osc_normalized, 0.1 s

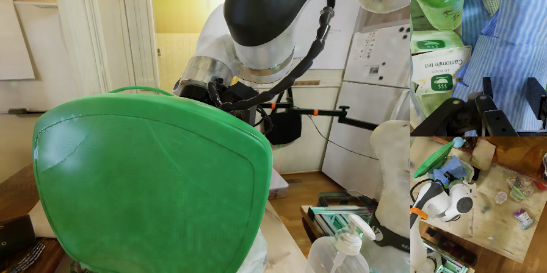R 554 106 275, 33 51 -80, 19 79 58, 38. Camera 492 387 465, 0 -94 -35, -100 0 -1

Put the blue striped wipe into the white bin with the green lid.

[-0.043, -0.065, 0.086, -0.003, -0.004, 0.001, 0.09]
